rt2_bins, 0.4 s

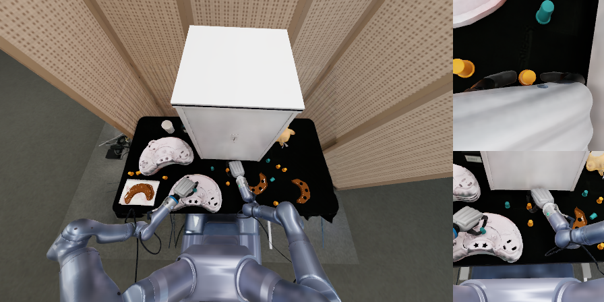R 443 -46 17, 4 51 -86, 98 16 14, 33, tips 5 100 112, -7 129 139, -14 88 86, -30 82 72, -47 87 67. L 307 157 48, -13 -32 -94, 93 -36 -1, 16, tips -14 108 109, -3 124 138, 8 84 88, 24 83 75, 41 91 65. Camera 222 -24 901, 37 -1 -93, 0 -100 2

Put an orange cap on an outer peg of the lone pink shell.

0 128 128 128 128 128 127 255 129 130 123 128 122 126 128 128 128 128 128 128 128 128 128 128 128 135 128 127 128 149 128 126 132 127 133 130 128 128 128 128 128 128 128 128 128
